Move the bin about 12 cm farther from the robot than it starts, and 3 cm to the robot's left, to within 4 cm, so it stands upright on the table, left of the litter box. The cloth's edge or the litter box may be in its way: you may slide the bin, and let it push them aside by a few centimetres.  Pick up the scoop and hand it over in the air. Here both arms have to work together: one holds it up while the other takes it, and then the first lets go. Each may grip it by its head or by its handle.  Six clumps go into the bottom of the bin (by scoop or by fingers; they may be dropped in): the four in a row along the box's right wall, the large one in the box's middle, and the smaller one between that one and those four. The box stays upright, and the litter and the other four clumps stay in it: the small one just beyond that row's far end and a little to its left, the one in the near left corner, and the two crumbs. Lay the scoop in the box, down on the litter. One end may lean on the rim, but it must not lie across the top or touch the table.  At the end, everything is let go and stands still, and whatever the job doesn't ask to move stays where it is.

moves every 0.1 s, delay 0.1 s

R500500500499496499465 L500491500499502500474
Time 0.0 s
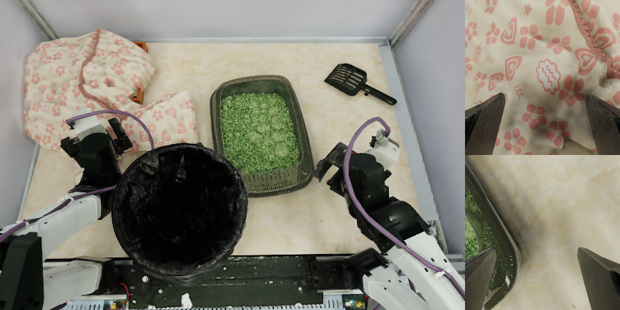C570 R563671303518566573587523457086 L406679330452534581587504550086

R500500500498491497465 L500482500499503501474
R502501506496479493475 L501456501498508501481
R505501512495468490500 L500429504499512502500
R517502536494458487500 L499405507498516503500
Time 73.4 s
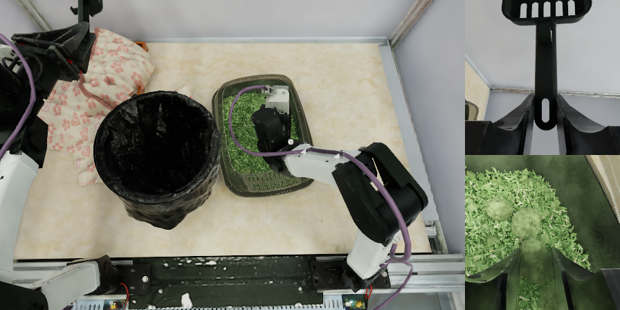C570 R531691351520545587597481487030 L429604352525502597494400503022

R502504497498500499472
R502504497498500499472
R502503497498500499472
R502503497
R502503497
R502503497
R502503497
R502503497
R502503497
R502503498
R501503498
R501503498
R501503498
R501503498
R502503498
R501503498
R499495499
R497487501
R492470504
R486454508
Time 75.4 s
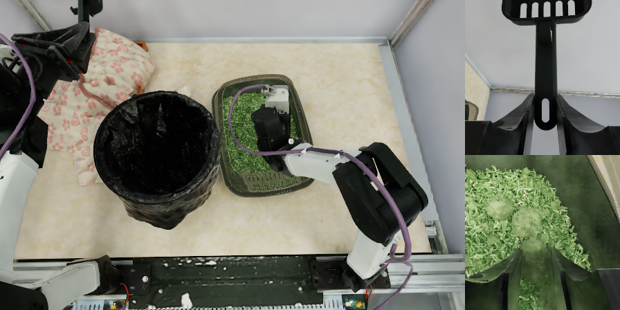C570 R531691350521547586597479488029 L429604352525502597494400503022

R482436511
R479419517507501504490
R475393518513500508490
R472372518517498512490
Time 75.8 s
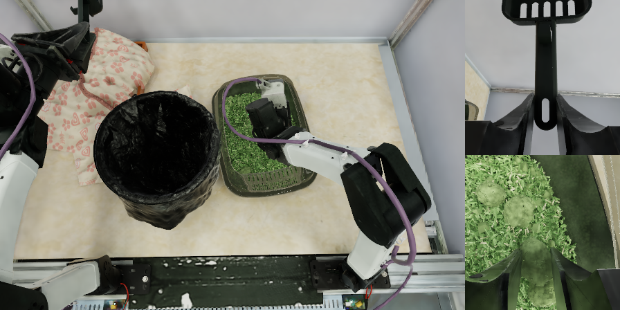C570 R533688348526558578594468493029 L429604352525502597494400503022

R467362505518488516490
R464362493517480519490
R461368480515470520490
R456371475513465520490
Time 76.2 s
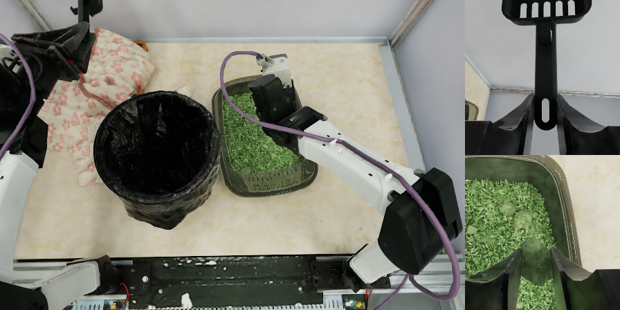C570 R528662345514559580596474503029 L429604352525502597494400503022

R451373473513461521490
R448374470513460521490
R435385468513461521490
R425394465513463520490
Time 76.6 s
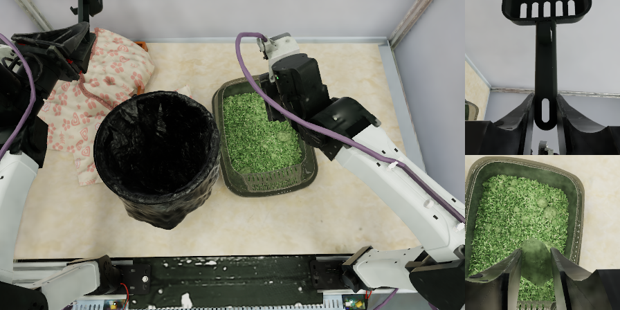C570 R520637334480562576593487535029 L429604352525502597494400503022

R410416469513470518490
R402435475513478516490
R398456484512486515490
R398466490512492515490
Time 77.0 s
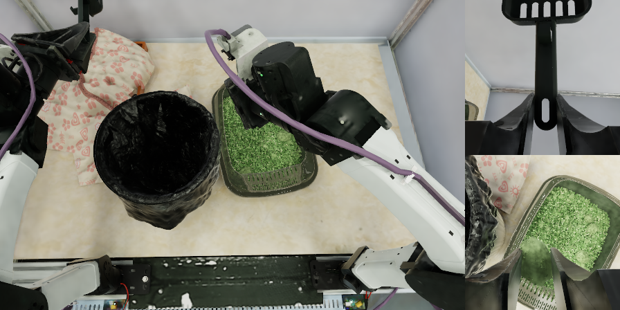C570 R498625321453561563578495563029 L429604352525502597494400503022

R403461495513497517490
R406452498515500520490
R412449496514500522490
R422449496513500523490
